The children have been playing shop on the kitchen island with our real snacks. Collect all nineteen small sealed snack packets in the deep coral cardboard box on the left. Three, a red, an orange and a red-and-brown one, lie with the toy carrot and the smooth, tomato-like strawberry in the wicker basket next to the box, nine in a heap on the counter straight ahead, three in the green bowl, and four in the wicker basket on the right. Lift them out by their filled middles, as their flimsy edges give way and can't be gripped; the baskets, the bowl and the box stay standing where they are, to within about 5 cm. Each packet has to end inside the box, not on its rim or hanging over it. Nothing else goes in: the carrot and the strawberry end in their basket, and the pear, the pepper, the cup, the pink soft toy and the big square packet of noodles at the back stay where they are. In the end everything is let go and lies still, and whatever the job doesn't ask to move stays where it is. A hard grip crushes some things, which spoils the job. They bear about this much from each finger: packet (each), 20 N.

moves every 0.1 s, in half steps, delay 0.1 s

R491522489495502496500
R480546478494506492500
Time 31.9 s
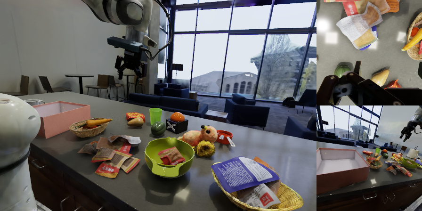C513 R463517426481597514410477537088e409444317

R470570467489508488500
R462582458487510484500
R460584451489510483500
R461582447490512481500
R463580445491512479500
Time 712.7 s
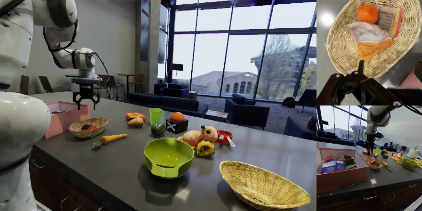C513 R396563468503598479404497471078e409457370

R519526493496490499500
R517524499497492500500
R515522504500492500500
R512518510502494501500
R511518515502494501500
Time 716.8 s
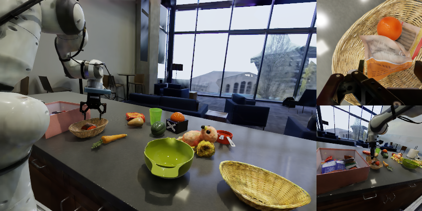C513 R404577463499595469412484454078e413461376

R490522502493494520500
R487522503496496517500
R486522501497496516500
R483522499498498514500
R483522499498498514500
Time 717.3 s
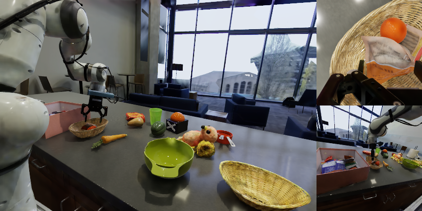C513 R404580462495594466416478451078e414463378

R483522499500498513500
R486522498500500513500
R484524497500500513500
R484524497500500513500
R486522498501500511500
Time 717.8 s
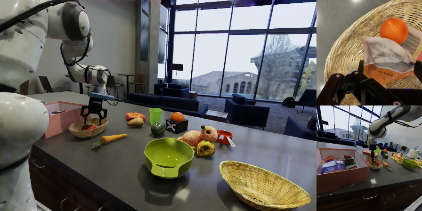C513 R404583461493593464417475450078e415464379

R486524498501502511500
R486524498502502510500
R486526498502502510500
R484528497504502508500
R486526498504504508500
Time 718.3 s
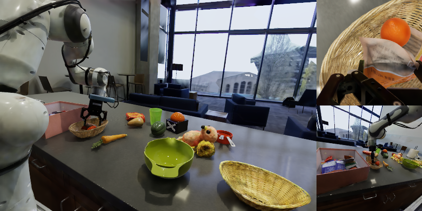C513 R403586460493592462418473449078e415465381

R486520498504504508500
R487516500505504507500
R487512500505504507500
R487510500505504507500
R487510500505504507500
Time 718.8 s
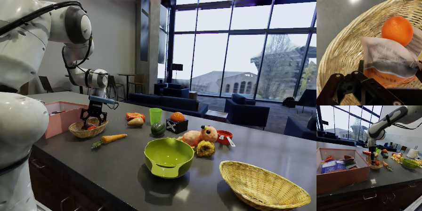C513 R403587460492592463418473450078e415466381

R491508498505502507500
R495504496
hold
R500496497
R498494499
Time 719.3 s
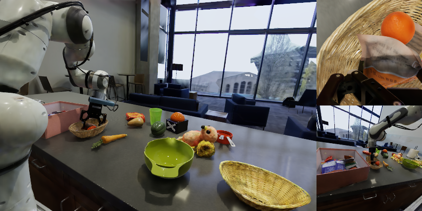C513 R402589460489593464418471450078e416466381

R498494499
R501494498
hold
hold
hold
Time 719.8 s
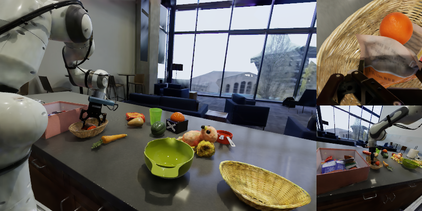C513 R402588460489593465419471450078e416465380

hold
R500502500498500499492
R502500501498500499492
R502500501498500499493
hold
hold
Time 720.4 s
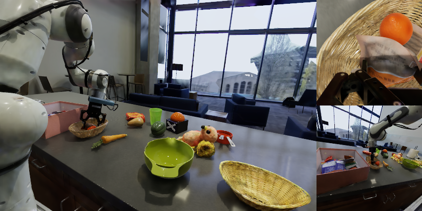C513 R402588460489593465419471450070e416465380

hold
R502502501498500499506
R502502501498500499506
R500502500498500499505
R499500502
R499500502500500500493
R499502502500500500493
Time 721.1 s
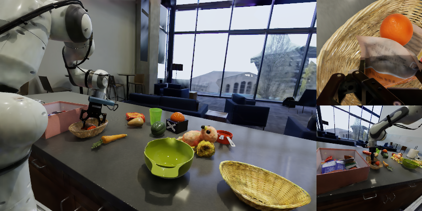C513 R402588460489593465419471450075e416465380

R500502503500500500495
hold
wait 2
R500500503500500500505
R500500503500500500505
hold
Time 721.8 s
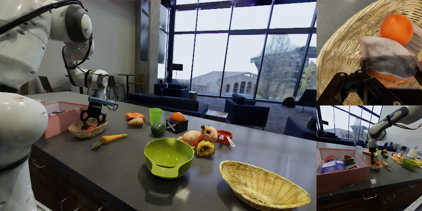C513 R402588460489593465418471450075e416465380

hold
R500500500500500500494
R500500500500500500494
R500500500500500500495
hold
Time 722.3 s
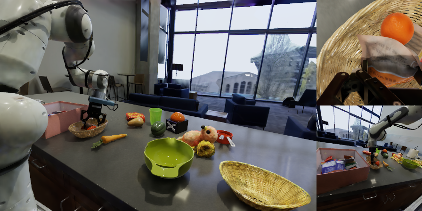C513 R402588460489593465418471450069e416465380

hold
hold
R500500500500500500505
R500500500500500500505
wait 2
R500500500500500500494
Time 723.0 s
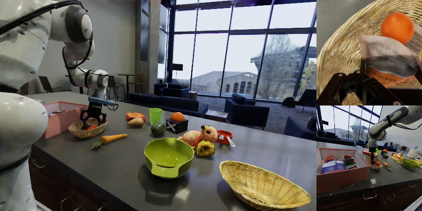C513 R402588460489593465418471450074e416465380

R500500500500500500494
R500500500500500500495
hold
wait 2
R500500500500500500505
R500500500500500500505
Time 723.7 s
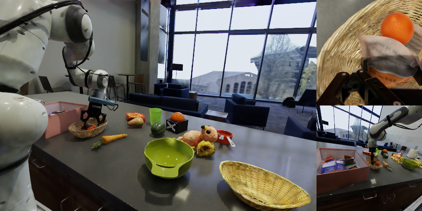C513 R402588460489593465418471450068e416465380

R500500500500500500505
hold
R500500500500500500494
R500500500500500500494
R500500500500500500495
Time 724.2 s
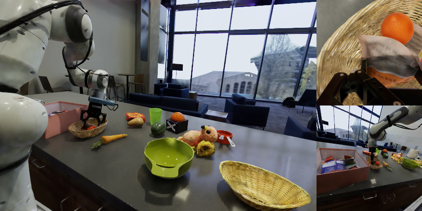C513 R402588460489593465418471450067e416465380

hold
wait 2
R500500500500500500505
R500500500500500500505
R500500500500500500505
hold
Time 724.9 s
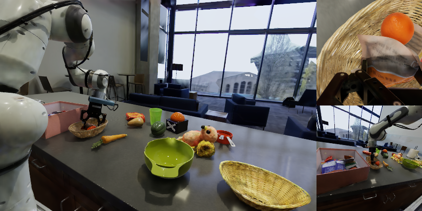C513 R402588460489593465418471450072e416465380

R500500500500500500494
R500500500500500500494
R500500500500500500495
hold
hold
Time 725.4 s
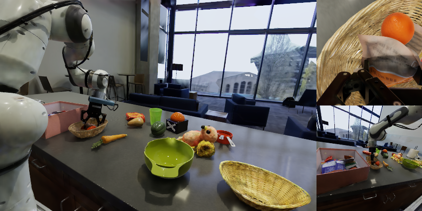C513 R402588460489593465418471450065e416465380

hold
R500500500500500500505
R500500500500500500505
R500500500500500500505
hold
R500500500500500500494
R500500500500500500494
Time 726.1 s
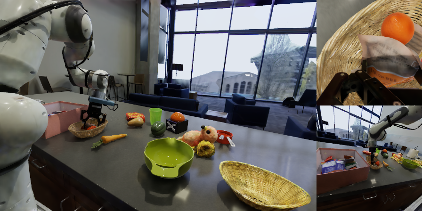C513 R402588460489593465418471450069e416465380

R500500500500500500495
hold
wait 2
R500500500500500500506
R500500500500500500506
R500500500500500500505
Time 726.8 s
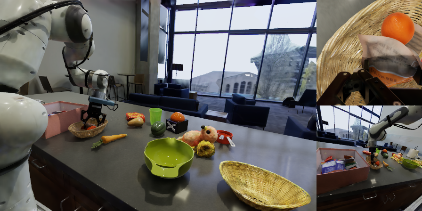C513 R402588460489593465418471450071e416465380

hold
R500500500500500500493
R500500500500500500493
R500500500500500500495
hold
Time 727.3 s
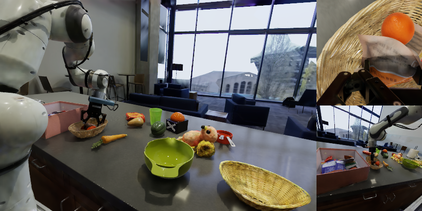C513 R402588460489593465418471450064e416465380

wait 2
R498500499500500500506
R498500499500500500506
R500500500500500500505
hold
R500500500500500500493
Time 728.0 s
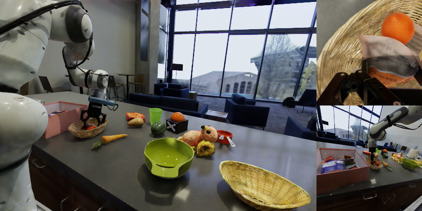C513 R402588460489593465418471450070e416465380

R500500500500500500493
R500500500500500500494
hold
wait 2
R498478499
R498456499
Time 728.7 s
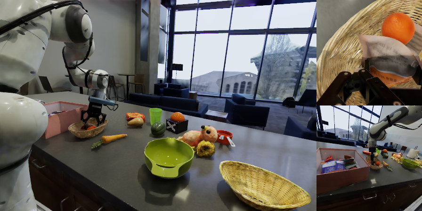C513 R402588460489593465419471450064e416465380

R500422500
R498392499
R497370497
R495360496
R494396495
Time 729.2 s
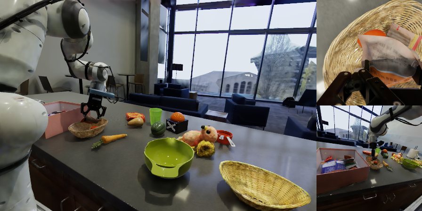C513 R403572461490593464419472449064e415462377

R492438494
R494476492
R492496494
R492500494
R492500494
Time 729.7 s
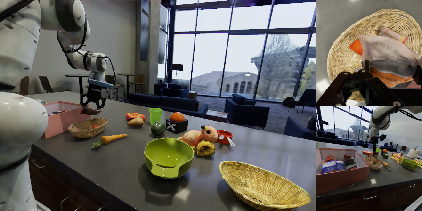C513 R402564461491593465419472449064e414459373

R494500495
R497500495
R500500494
R501500496
hold
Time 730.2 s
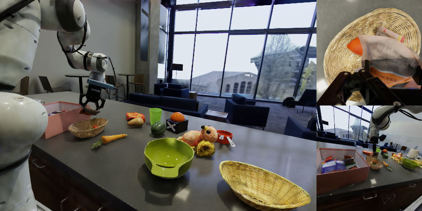C513 R402565460489593464419471450064e414459373

hold
hold
hold
hold
hold
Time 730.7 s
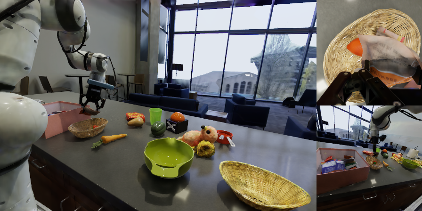C513 R402565460489593464419471450064e414459373

hold
hold
hold
hold
hold
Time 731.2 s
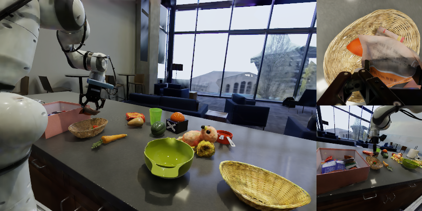C513 R402564460489593465419471450064e414458372

hold
hold
R497472503504508495500
R495444506508516491500
R472418524514528486500
R449400539520536483500
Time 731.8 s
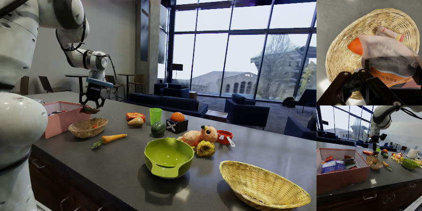C513 R401560462490594468414475455064e413457370

R428420549520536483500
R417448558518534484500
R416476563516530487500
R421496569515530489500
R427504575513530487500
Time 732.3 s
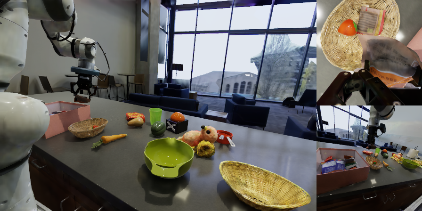C513 R386548469492598483404488473064e409454366

R429508579513530487500
R429510581514528486500
R429510584514528486500
R429508584514528486500
R428508586516528487500
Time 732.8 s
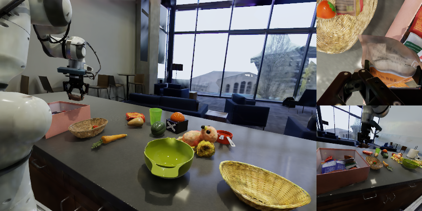C513 R372548480494600494400494492064e405457370

R428508586516530487500
R428510586517530489500
R430512587517530489500
R430514587517530489500
R430516587517530489500
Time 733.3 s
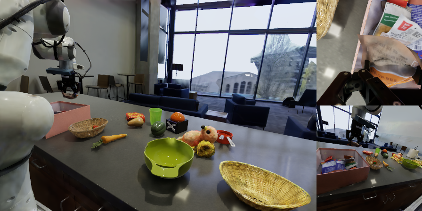C513 R357548491497600506401496512064e399462376

R434532585519530490500
R436550582519530490500
R442562579518530491500
R458580566513520490500
R471590554509512492500
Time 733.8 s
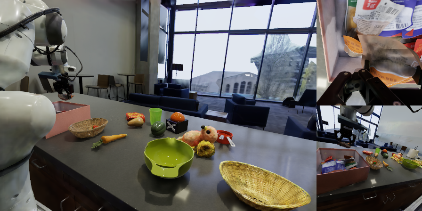C513 R344555501500599516405495531064e393469382

R484590544505504491500
R492582538503502490500
R497556531503500490500
R497546526503498490500
R496540523502498491500
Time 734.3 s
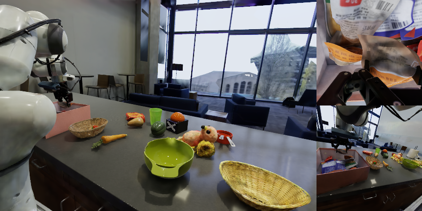C513 R342567504500598517406494534064e390475387

R498538522502498491500
R500538521502498491500
R500538521503498490500
R499536520503498490500
R500534518503498490500
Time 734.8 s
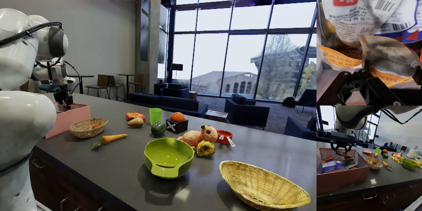C513 R341572505500598518406494534064e390477388

R499534517503498490500
R501532517502498491500
R501526517502496491500
R503520515502496491500
R503516515502496491500
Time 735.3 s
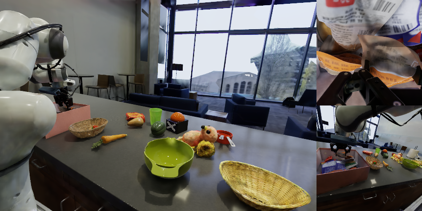C513 R341575506500598518406494534064e389478389

R503516515502496491500
R503516515501496490500
R503514513502498491500
R501510508501498493500
R500506503
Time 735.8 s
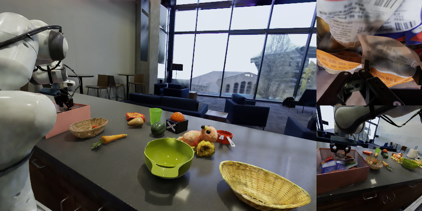C513 R341577507503598519405496532064e388480390

R502500501
R504496498
R503494497
R503496497
R501498496
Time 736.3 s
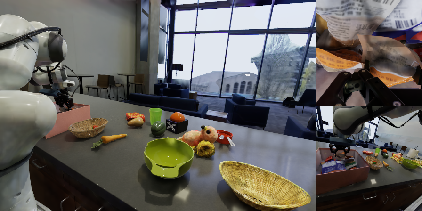C513 R341576508504598519405498532064e387481390

R501500496
R501500496
R501500496
R501500496
R501500496
R501500496
R501500496
R501500496
R501500496
R501500496
R501500496
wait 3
R500502497
R498508499
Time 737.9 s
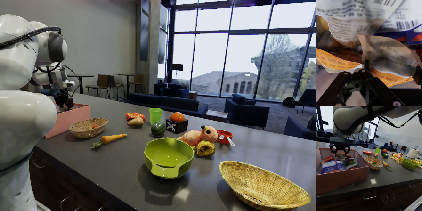C513 R341577507504598519405498533064e387481390

R500516500
R499520502
R497520503
R496520507
R497522510
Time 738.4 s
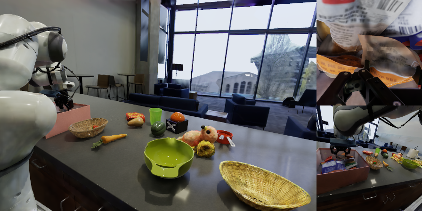C513 R342579506505598517405499533064e387481390

R497524513
R497528513
R497532513
R497534516
R498536514
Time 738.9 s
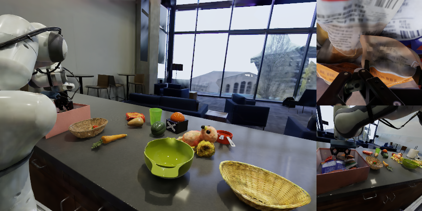C513 R341581505504598517405498533064e387481390

R498536514
R500500500500500500500
R500500500
hold
hold
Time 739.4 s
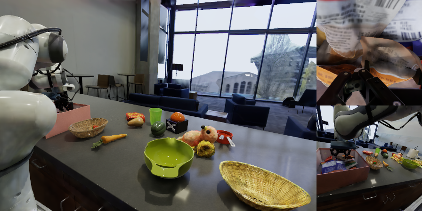C513 R341582506504598518405498533064e387482391

hold
R500500500500500500516
R500500500500500500516
R500490497500500500514
R498482496500500500505
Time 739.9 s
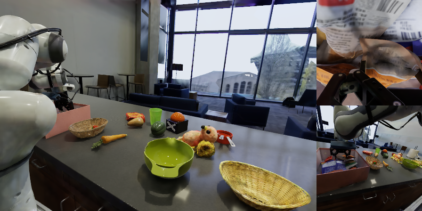C513 R341582506504598518405498533080e387481390

R502456494
R504434493
R511400483
R516376477
R533380457495514503500
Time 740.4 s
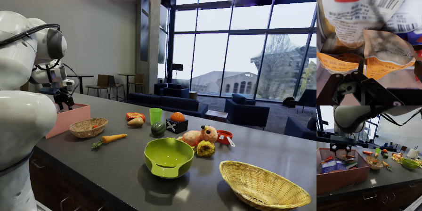C513 R343570505505598519406499533079e388476387

R547394440491528508500
R560430428490538512500
R568460422490542512500
R562484429491536511500
R559498427489536509500
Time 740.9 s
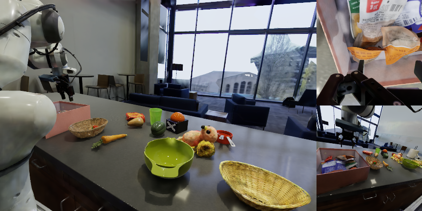C513 R353555496506599514414498552079e393465378

R557502425491538511500
R551504433492534509500
R554502433494536510500
R557500433494538510500
R550498440497534510500
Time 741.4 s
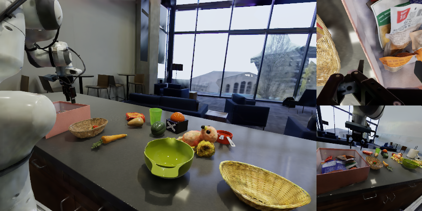C513 R365556483506600506428500570079e397457369

R551498439497534510500
R553498437497536510500
R545498446498534509500
R549498445498536509500
R550498443498538509500
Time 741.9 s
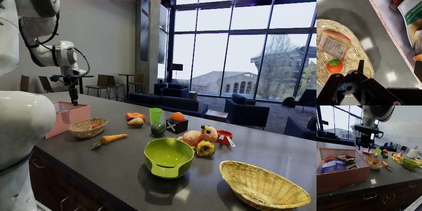C513 R377556471505600500445503583079e401452361

R545498449498534509500
R547504448499536507500
R548508446498538506500
R541510451498534506500
R540524455498536506500
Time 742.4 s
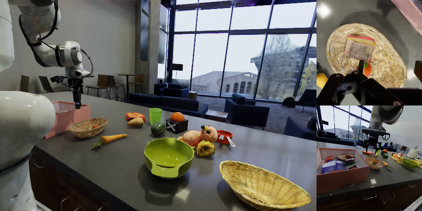C513 R388558460505600495465507593079e404449354

R536534460499536507500
R533540467499534507500
R517528483502524507500
R508526494503518505500
R500524503503514505500
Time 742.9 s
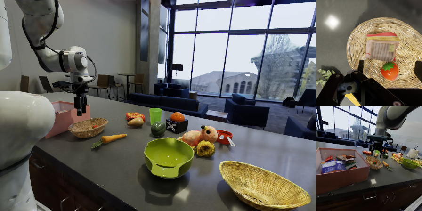C513 R396565451504599490482511598079e406447350

R498524506505512507500
R499524510505510507500
R500522513506508505500
R500518516506508505500
R499516517505506504500
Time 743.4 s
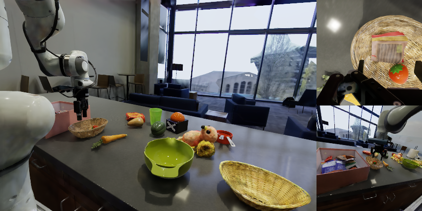C513 R397570448503599489487511599079e407447350

R499516517505506504500
R497516519505506504500
R498516522505506504500
R496512523505504504500
R495508527506504505500
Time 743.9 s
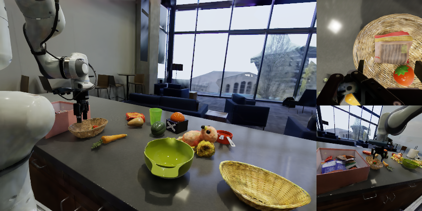C513 R398572447503599489489511599079e407447350

R495504527506502505500
R494502529506502505500
R492502528503502505500
R492502528503502505500
R495502525
